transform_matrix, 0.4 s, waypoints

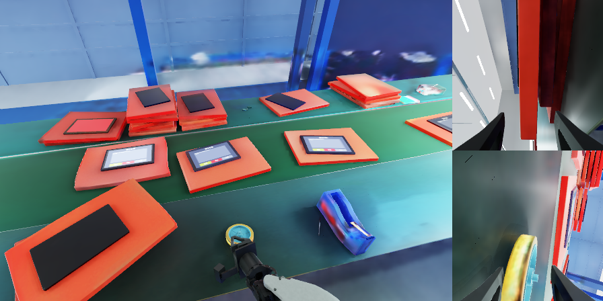R 551 31 40, 83 38 -41, 38 16 91, 44. L 316 455 66, 82 57 0, -1 1 -100, 45. Base. Camera 154 57 750, 79 1 -62, 0 -100 -1
right matrix: -0.407 0.382 0.829 0.551 0.913 0.159 0.375 0.031 0.011 0.910 -0.414 0.040; gripper: 0.044
left matrix: 0.572 -0.010 0.820 0.316 -0.820 0.007 0.572 0.455 -0.012 -1.000 -0.004 0.066; gripper: 0.045
base: 0.000 0.000 0.000

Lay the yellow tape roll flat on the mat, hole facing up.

right matrix: -0.407 0.348 0.845 0.510 0.913 0.147 0.380 0.014 0.008 0.926 -0.377 0.081; gripper: 0.057
left matrix: 0.573 -0.010 0.820 0.315 -0.820 0.008 0.573 0.455 -0.012 -1.000 -0.004 0.066; gripper: 0.046
